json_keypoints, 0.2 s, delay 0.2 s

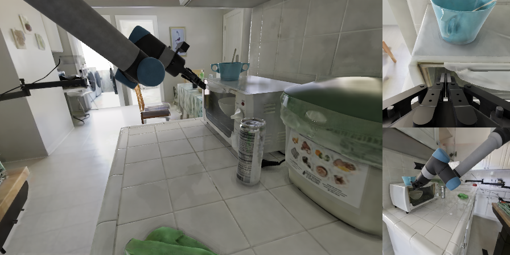R 772 184 186, 78 -15 -61, -19 -98 0, 2. Camera 411 -460 305, 40 84 -37, 90 -44 -4
{"arm": {"points": [678.7, 202.3, 259.8, 773.9, 194.8, 186.2, 769.8, 173.5, 186.3]}}

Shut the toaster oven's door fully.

{"arm": {"points": [652.3, 205.6, 266.3, 751.3, 217.4, 192.6, 739.4, 157.0, 192.7]}}
